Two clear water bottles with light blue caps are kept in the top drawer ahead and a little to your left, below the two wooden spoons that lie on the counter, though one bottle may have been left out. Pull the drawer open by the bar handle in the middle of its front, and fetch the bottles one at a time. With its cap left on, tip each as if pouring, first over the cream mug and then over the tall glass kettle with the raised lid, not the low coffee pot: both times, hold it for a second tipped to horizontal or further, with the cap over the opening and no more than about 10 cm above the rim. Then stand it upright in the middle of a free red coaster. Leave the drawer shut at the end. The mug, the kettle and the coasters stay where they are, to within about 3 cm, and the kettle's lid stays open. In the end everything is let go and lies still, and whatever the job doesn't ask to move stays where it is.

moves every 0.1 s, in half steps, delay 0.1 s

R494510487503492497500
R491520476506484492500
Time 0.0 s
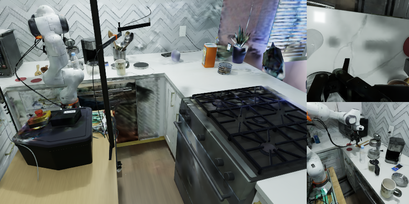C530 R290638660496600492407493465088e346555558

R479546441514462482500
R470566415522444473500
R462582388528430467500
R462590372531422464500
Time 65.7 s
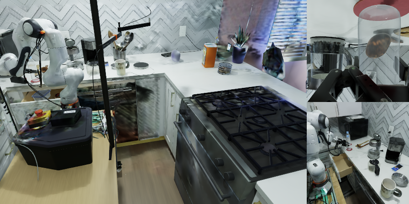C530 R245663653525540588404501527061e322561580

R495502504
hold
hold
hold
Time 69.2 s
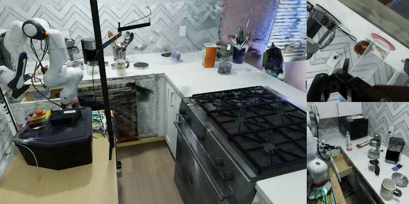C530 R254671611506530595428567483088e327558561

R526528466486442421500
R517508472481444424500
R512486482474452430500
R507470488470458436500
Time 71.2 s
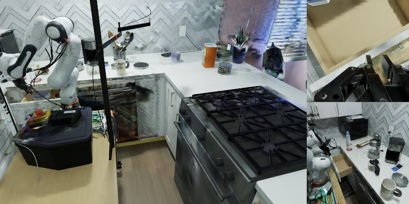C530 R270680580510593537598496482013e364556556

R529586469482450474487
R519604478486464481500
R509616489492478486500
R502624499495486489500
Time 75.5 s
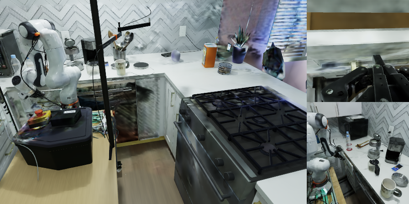C530 R261712628499574568598489514000e318562577

R487492549508500500500
R490492544508502500500
R491492542506502500500
R492492540506502498500
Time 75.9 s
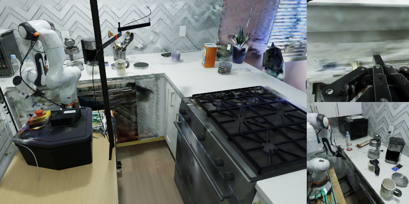C530 R259712631499573569598489514000e316563579

R492490538
R493490535
R494490531
R495490528
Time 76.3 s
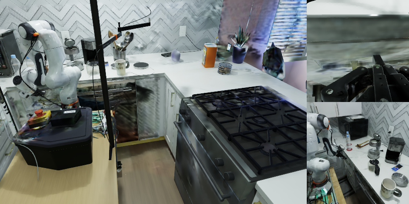C530 R259712633499572569599489513000e316564580

R497490526
R496490524
R496492524
R497492519
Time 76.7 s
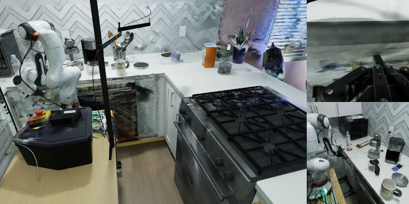C530 R259712634499572569599489513000e316564580

R498492515
R498492515
R498492515
R498492515
R498492515
R498492515
R498492515
R498492515
R498492515
R498492515
R502494506
R503494495
R510494468504500499514
R515494442
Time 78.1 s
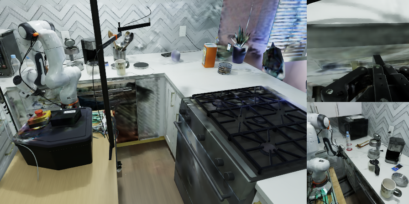C530 R259712634499572569599489513003e316564580

R520484422504500499527
R528474409502502499517
R533458410502502501540
R537444419501504502539
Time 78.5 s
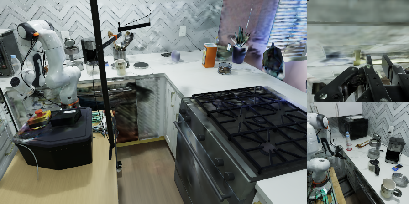C530 R258711626499571570598488514033e317563576

R541442430501504502540
R540444441502502499539
R539456454501500498536
R537468463501500498527
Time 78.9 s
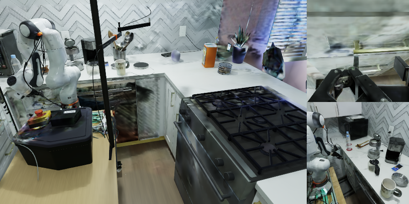C530 R259704618498571570599490514071e323560572

R534480472501502498517
R531488477501502496508
R527492478
R525494478
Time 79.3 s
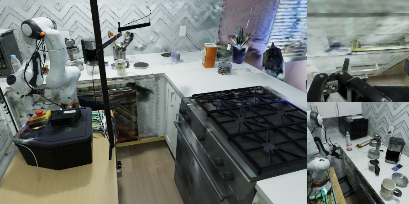C530 R261703617498571570599490513089e326558570

R523494479
R524494481
R520492484
R514492490
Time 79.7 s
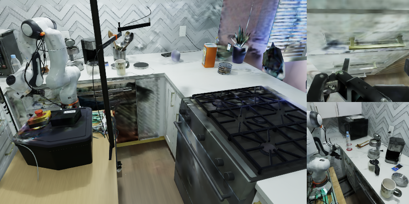C530 R263703615499571570598488513089e327558569

R507494496
R502496499
hold
hold
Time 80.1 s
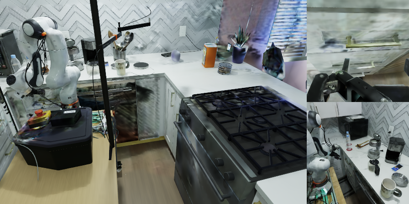C530 R264701615499571571598488513089e329557568

R498504501
R498504501
R498504501
R498504501
R498504501
R498504501
R498504501
R498504501
R498504501
R498504501
R498504501
R496502501
R496500501
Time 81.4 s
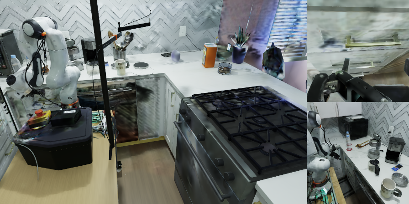C530 R264702615500571570598487513089e329557568

R496500501
hold
hold
hold
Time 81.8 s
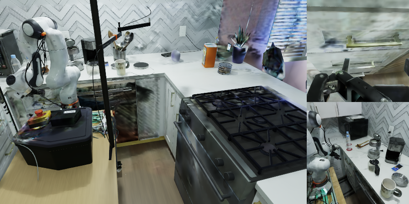C530 R264702615500571570598488513089e328558568

done
